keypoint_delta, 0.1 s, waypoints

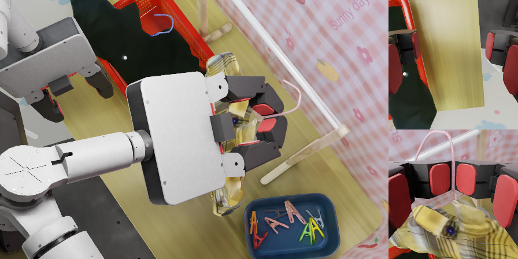R 150 722 179, 76 58 29, 20 22 -95, 2. L -273 962 269, 4 100 -8, -91 0 -41, 106. Camera 1187, 0 98 20, 100 0 0

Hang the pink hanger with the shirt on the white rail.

R522496512501500495499498504 L500500500500500500500500500
